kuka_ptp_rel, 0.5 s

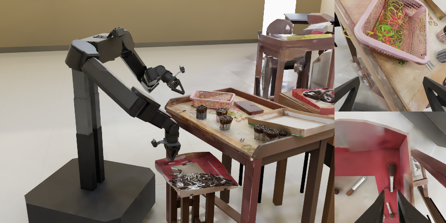R joints -63 18 113 -76 90 30 -50, 414 -81 -189, 0 -1 -100, -57 82 -1, 19. L joints 17 -36 -43 136 22 80 -67, 368 224 65, 78 -3 -63, 27 -89 37, 99. Camera 998 -1725 695, -33 88 -34, 94 35 0

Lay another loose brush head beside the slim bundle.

R: PTP_REL {A1 1.73, A2 -0.80, A3 0.13, A4 3.27, A5 0.47, A6 -1.92, A7 1.00}
R: GRIP(19.3)
L: GRIP(98.9)
